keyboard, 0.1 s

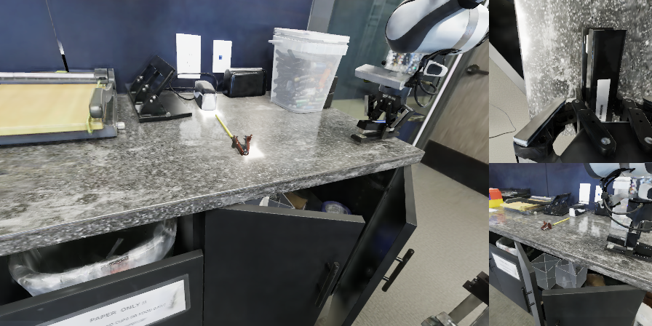R 415 247 644, 2 100 0, -42 1 91, 36. Camera 272, 5 52 85, 100 -10 0

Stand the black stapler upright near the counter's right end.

> f1 x36
